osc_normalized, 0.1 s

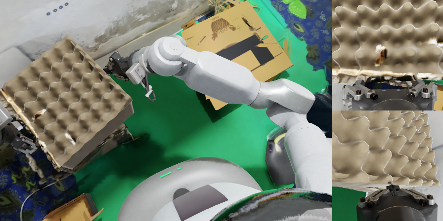R 563 101 385, 41 61 -68, 69 28 67, 0. L 451 368 391, 22 -12 -97, -91 -39 -16, 97. Camera 135 46 1245, 26 -10 -96, -36 -93 0

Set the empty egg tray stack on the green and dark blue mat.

[0.020, -0.087, -0.003, -0.004, -0.002, -0.010, 1.00, 0.026, -0.081, -0.003, -0.002, 0.001, -0.010, -1.00]
